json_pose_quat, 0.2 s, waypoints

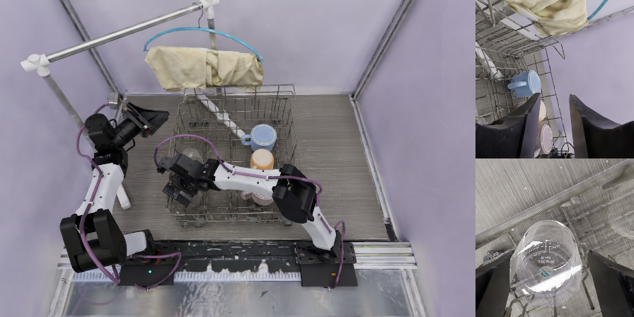R 212 181 98, 25 55 -80, 91 -42 0, 87. L 371 232 320, 79 -61 -1, -23 -32 92, 35. Camera -164 -9 970, 50 0 -87, -1 -100 -1
{"right": {"position": [0.212, 0.181, 0.098], "rotation": [0.171, -0.798, -0.512, -0.269], "gripper": 0.087}, "left": {"position": [0.371, 0.232, 0.320], "rotation": [0.554, 0.690, 0.177, 0.431], "gripper": 0.035}}

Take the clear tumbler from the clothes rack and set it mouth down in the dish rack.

{"right": {"position": [0.208, 0.174, 0.161], "rotation": [0.167, -0.801, -0.512, -0.263]}, "left": {"position": [0.371, 0.232, 0.319], "rotation": [0.555, 0.688, 0.177, 0.433], "gripper": 0.036}}
